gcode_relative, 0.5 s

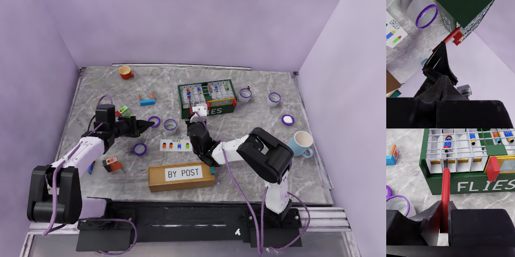R 388 -11 100, 97 12 -20, 12 -99 -3, 12. L 332 159 161, 59 -59 -55, 71 6 70, 0. Camera -164 16 965, 51 -3 -86, -1 -100 2

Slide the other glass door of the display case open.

T1 G91 G1 X-0.6 Y-2.0 Z-0.5 A0.0 B0.0 C0.0 S0.0
